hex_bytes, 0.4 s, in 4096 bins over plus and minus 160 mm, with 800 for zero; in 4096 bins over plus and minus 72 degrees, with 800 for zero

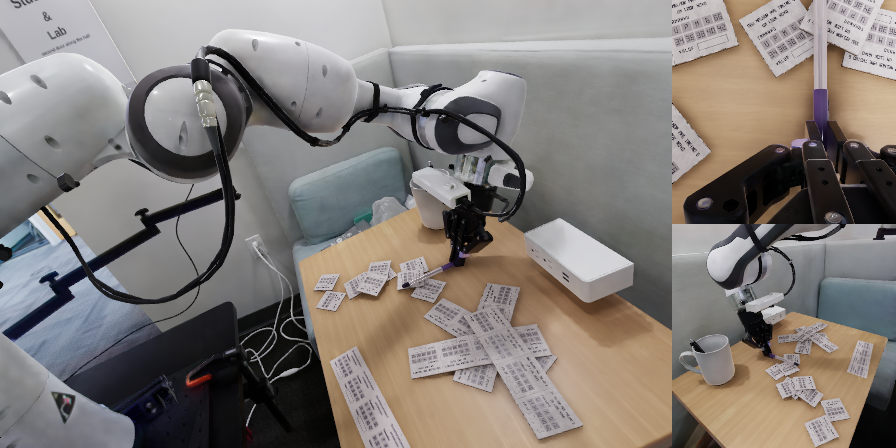R 71 488 560, -42 90 -11, -28 -1 96, 11. Camera 503, -19 49 85, 93 37 0

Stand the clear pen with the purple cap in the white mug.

9979B12E18496F573AFFF
